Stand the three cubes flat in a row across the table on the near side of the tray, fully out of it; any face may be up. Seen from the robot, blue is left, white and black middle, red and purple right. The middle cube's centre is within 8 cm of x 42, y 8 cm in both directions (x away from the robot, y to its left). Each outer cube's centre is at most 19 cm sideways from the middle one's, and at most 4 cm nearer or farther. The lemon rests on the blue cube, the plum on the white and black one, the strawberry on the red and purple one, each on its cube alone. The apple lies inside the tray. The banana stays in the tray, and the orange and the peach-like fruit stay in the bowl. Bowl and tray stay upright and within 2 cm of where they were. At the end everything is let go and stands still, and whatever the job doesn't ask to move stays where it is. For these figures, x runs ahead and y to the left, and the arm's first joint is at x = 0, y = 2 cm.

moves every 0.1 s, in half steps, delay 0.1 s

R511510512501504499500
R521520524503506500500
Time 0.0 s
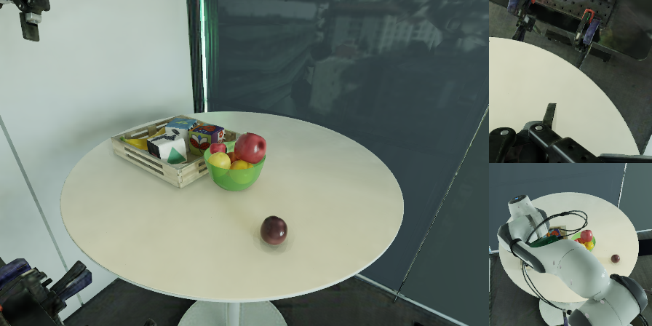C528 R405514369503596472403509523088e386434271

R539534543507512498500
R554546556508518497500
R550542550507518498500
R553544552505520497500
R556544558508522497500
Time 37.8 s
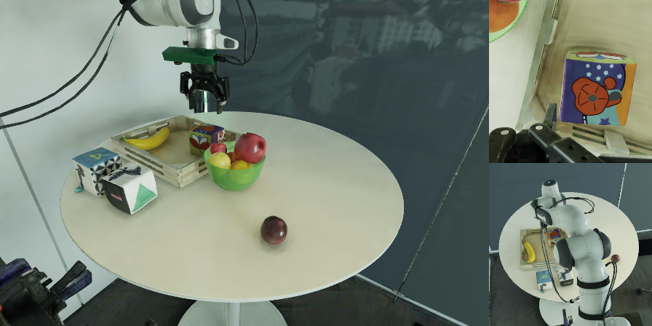C528 R474563439500600499407500536088e426467333

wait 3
R500518500
R501534499
R503556497501504501500
R504568501503506500500
R505560507503506500500
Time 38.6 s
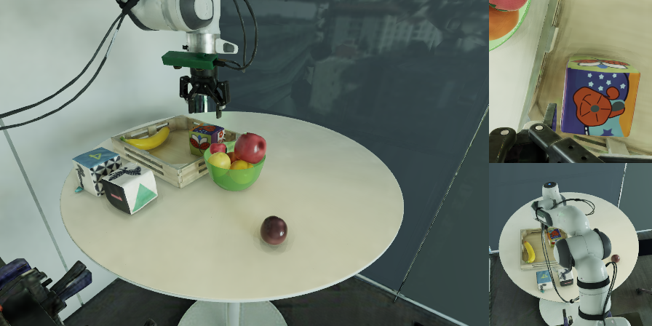C528 R473567437500600498407501537088e426467333

R505558512
R505552515
R505540518
R505538518
R505534518
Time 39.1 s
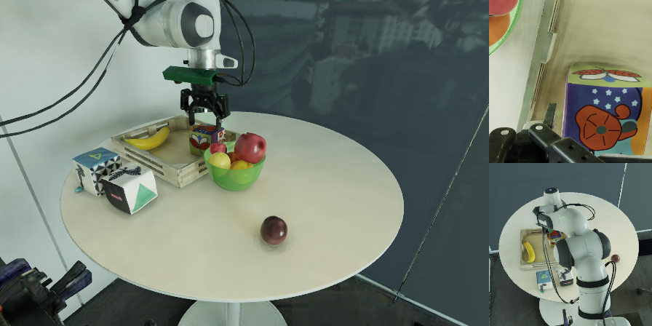C528 R473576436499600497408500538088e427469334

R505534518
R505530518
R505530518
R505530518
R507530517
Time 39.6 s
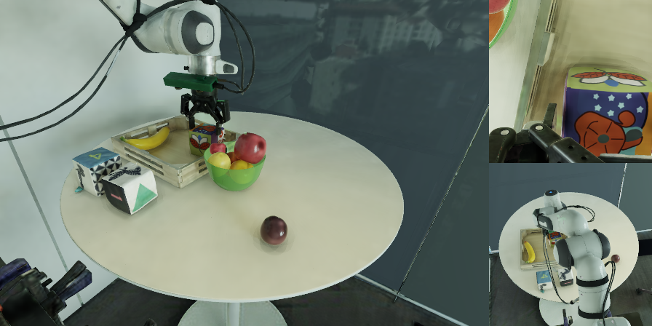C528 R473579436499600497408500538088e428470335

R507530517
R507524517
R507520517
R507516517
R507514517
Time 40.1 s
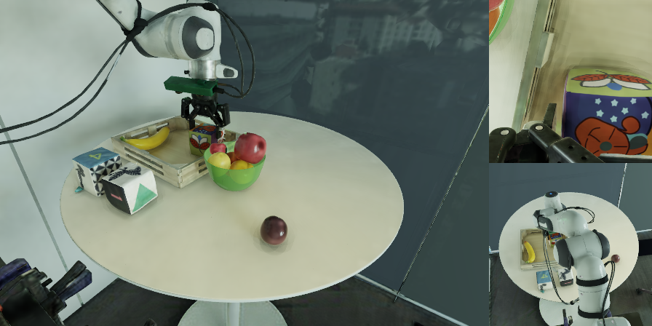C528 R473581436499600498408500539088e428471335

R505512515
R503508511
R503504508
R503498508
R503496505
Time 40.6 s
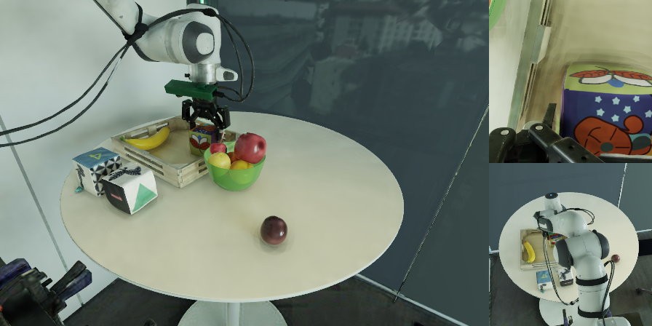C528 R473583438499600499408500539088e428472336

R503498503
hold
hold
hold
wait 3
R500498497500500500460
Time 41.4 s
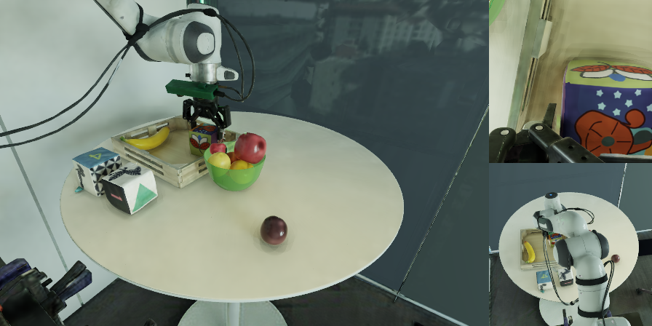C528 R474583438500600500408500539088e428473336

R499498499500500500460
R499498499500500500460
R497498497500500500460
R497478497499500501460
R497458497499500501460
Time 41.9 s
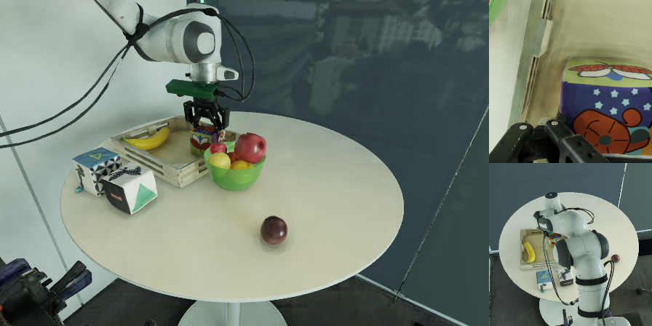C528 R474583439500600500408500539070e428472336

R497420492499502501460
R495388485
R490366454500504500490
R486358426501506501490
R482386400500506503490
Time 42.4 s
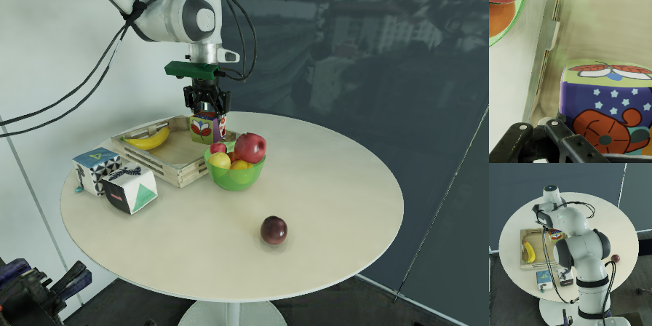C528 R475569438501600499408502540070e427467333

R475416384499506504490
R469442379500506506490
R466466400500504506490
R466476400502504507490
R469482400503504505490
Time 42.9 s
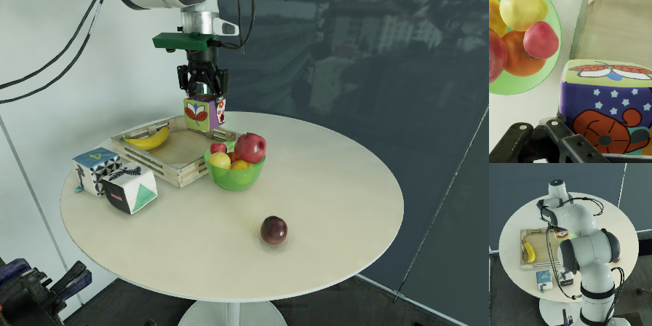C528 R475554422502600497410503544070e422453321

R471484394506504505490
R475486411507502504490
R476488406509500502490
R475490402509500502490
R475492392509500502490
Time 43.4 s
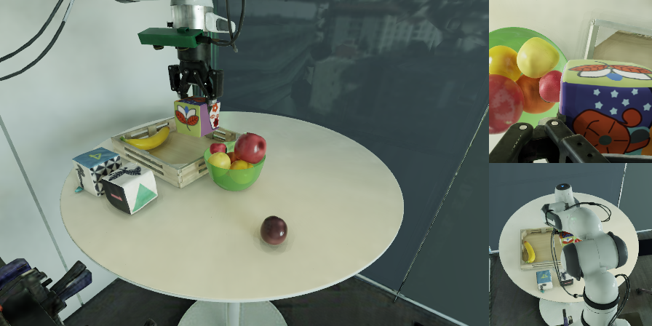C528 R473552407501600496412503547070e417445311

R479492409509500502490
R479496406509500502490
R479500403509500502490
R478504395509500502490
R479504412507498501490
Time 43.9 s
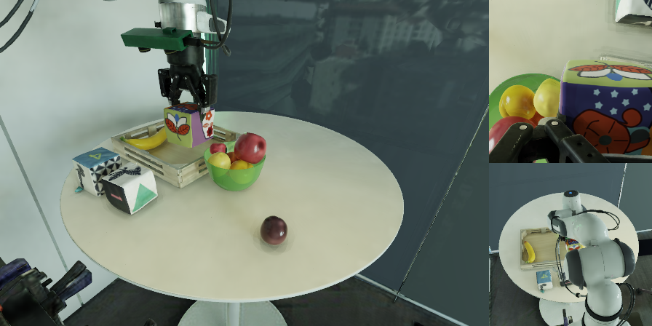C528 R471552392500600496413502549070e411440301

R481508410508500500490
R479514409510500501490
R480522402510500501490
R483518417509500502490
R483528420510500501490
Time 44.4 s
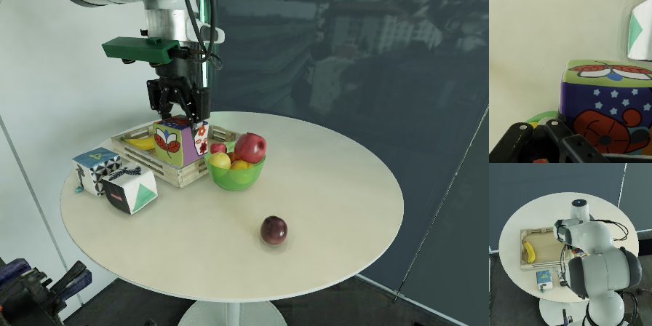C528 R469556375500600495414503551070e406436292

R482538425510500501490
R481552419510500501490
R483544432507500501490
R487554443508500500490
R489558455508500500490
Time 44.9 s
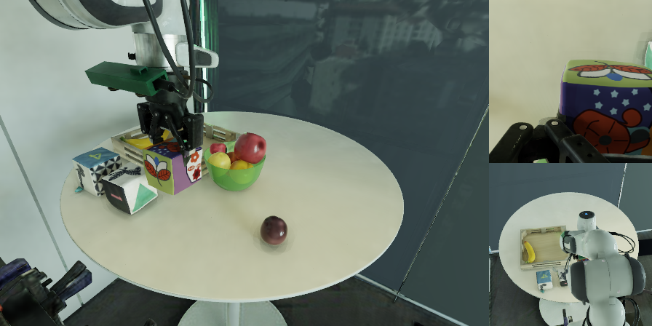C528 R468564364500600496415502553070e404435288

R491564459508500500490
R492556466507500501490
R497554476507500501490
R499548486507500501490
R501544490507498501490
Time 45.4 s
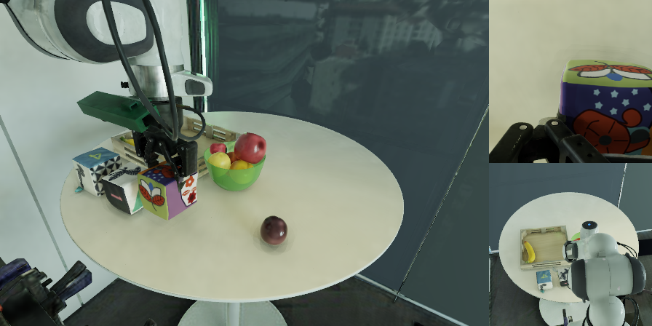C528 R466574358500600497416502554070e405436289

R502540491506498500490
R502534491506498500490
R504528493
R504526493
R504524493
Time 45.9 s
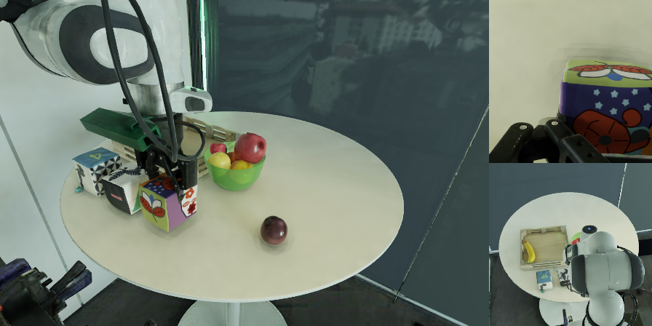C528 R466580358500600497416501554070e408437292

R504524493
R502522491
R502516491
R504510490
R505506491
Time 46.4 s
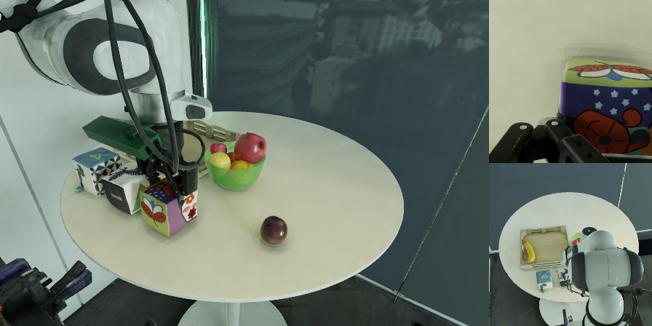C528 R465583358500600497416501554070e410438294

R505504491
R502504491
R500502494
hold
R497496500
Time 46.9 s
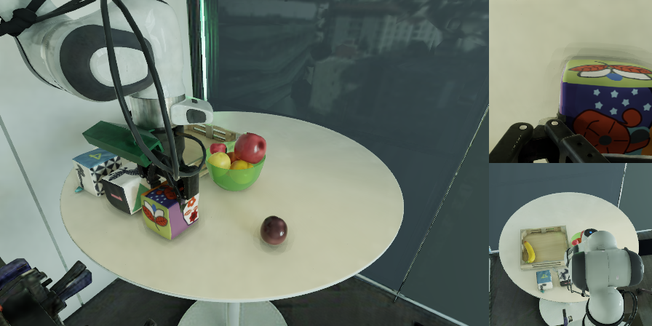C528 R466584357500600499416501554070e410438294

R499496501
R499496501
R499496501
R499496501
R497496500
R497496500
hold
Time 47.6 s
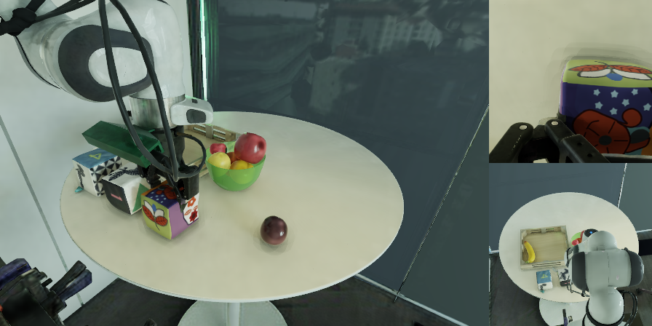C528 R466584357500600499416500554070e410438294

hold
hold
hold
hold
R497500500499502501518
R499500501500502500518
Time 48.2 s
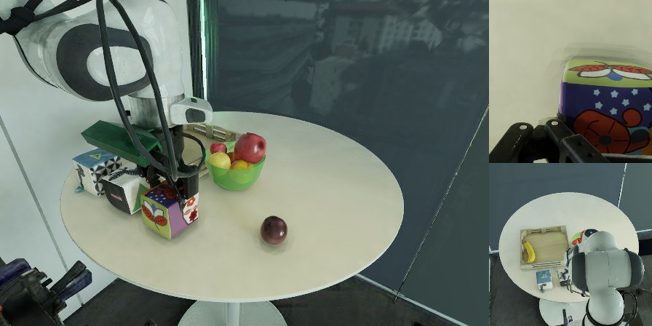C528 R466583357500600500416500554070e409437293

R499482501500500500518
R499464501500500500512
R507436498
R512414495
R541420491
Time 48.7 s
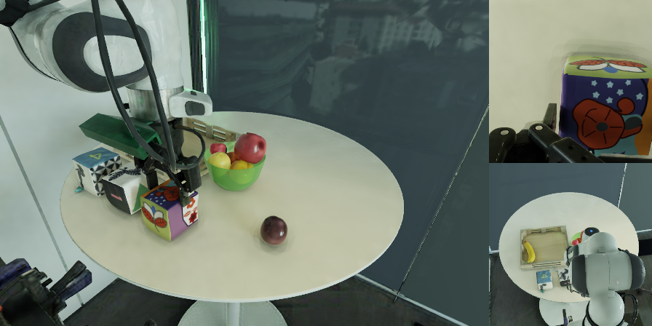C528 R466579357501600500416501554088e408436291

R569432486
R585454482
R598476480
R605490481
R605500484496500504500
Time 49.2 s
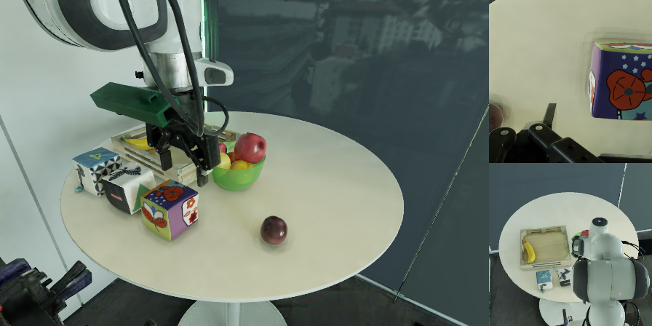C528 R479566354502600502416501554088e405435286

R611508487496500504500
R613514488495500506500
R611516489496500504500
R614520489496498504500
R611522489495498503500
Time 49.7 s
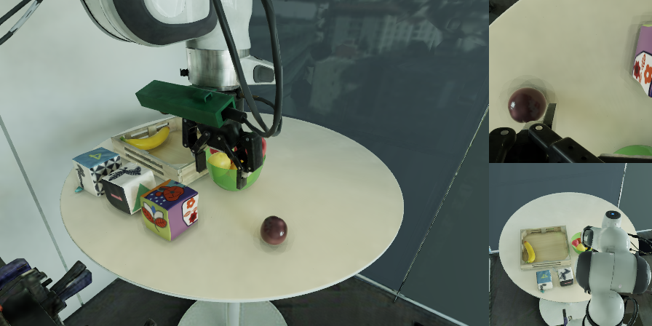C528 R496565351502600502416500555088e413437290

R606522490495498503500
R580522494496500504500
R571524496496500504500
R563524495496500504500
R559522494
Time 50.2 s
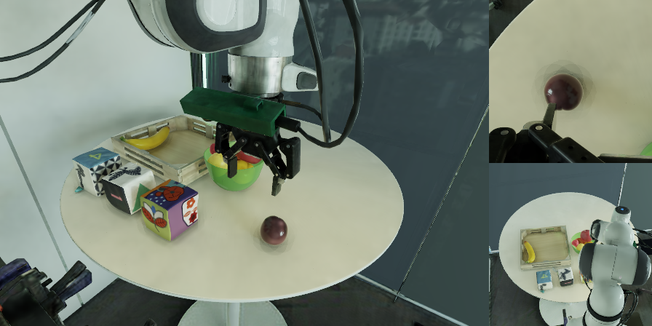C528 R508567349501600501416500555088e420440294

R555522493
R549522493
R539520495
R534522495
R531524495
